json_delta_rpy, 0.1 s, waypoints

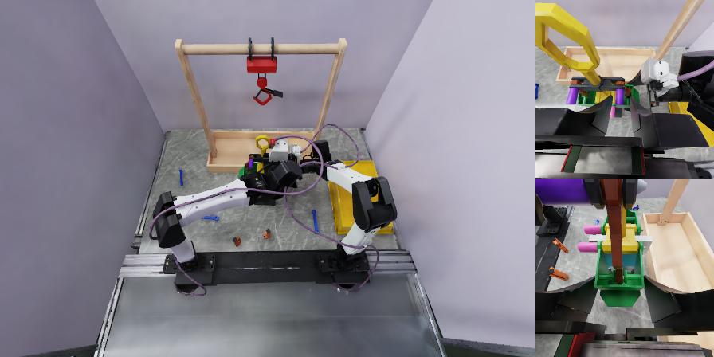R 335 -65 162, 6 96 -27, 100 -6 1, 86. L 296 -40 287, 94 -7 -33, -6 -100 4, 37. Camera -184 0 968, 53 -1 -85, -1 -100 0

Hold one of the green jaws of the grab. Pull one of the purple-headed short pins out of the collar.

{"right": {"position": {"x": -0.5, "y": 0.1, "z": 0.3}, "rotation": {"roll": 0.0, "pitch": 0.3, "yaw": 0.2}}, "left": {"position": {"x": -1.0, "y": 1.4, "z": -2.5}, "rotation": {"roll": 0.9, "pitch": 0.4, "yaw": 0.3}, "grip": 0.41}}
